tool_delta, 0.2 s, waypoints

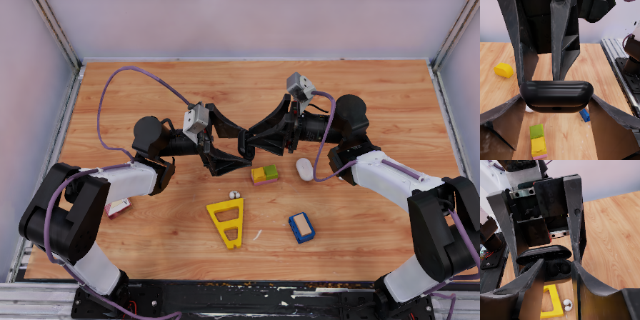R 10 685 462, -99 -6 10, 8 18 98, 32. L -7 708 445, 99 -13 -2, -2 -2 -100, 68. Camera 943, -2 86 50, 100 3 0

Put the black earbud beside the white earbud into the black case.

R521496492500500500499 L500500500500500500459
